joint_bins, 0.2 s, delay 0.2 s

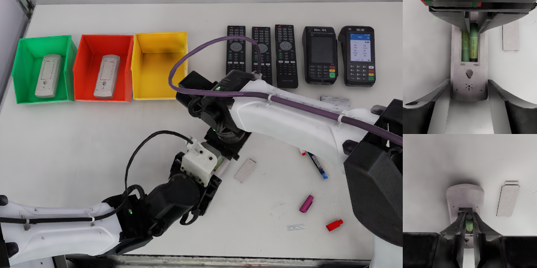R joints 49 117 87 -59 15 84, 264 -19 39, 22 -14 -97, -58 -81 -1, 9. L joints -63 89 23 28 -23 -16, 202 32 19, 68 -47 -56, -58 -82 -1, 49. Camera 1 3 703, 42 4 -91, 2 -100 -4

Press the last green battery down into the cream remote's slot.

128 127 128 127 127 127 79 128 128 128 128 128 128 90
